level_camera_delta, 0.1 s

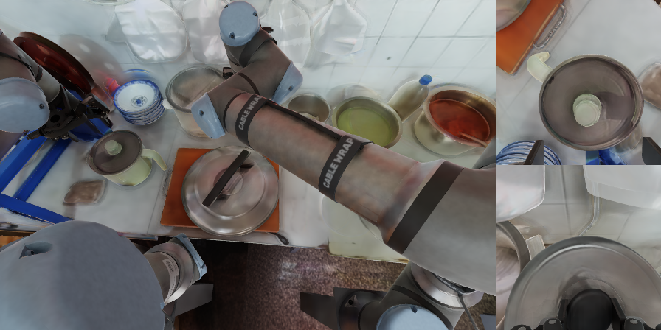R -14 521 563, 4 89 46, 100 0 -8, 42. L -451 507 377, -4 99 12, -81 4 -58, 88. Camera 766, -3 89 46, 100 3 0

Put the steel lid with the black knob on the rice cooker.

R473499496500500500459 L500500500
